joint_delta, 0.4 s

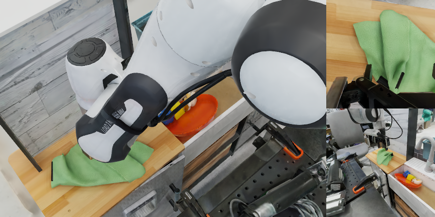R joints 13 46 5 -109 -8 154 11, 572 193 101, -2 1 -100, -23 97 1, 88. Camera 186 321 913, 41 -31 -86, -59 -80 0

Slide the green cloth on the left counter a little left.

R522607485615498506520500
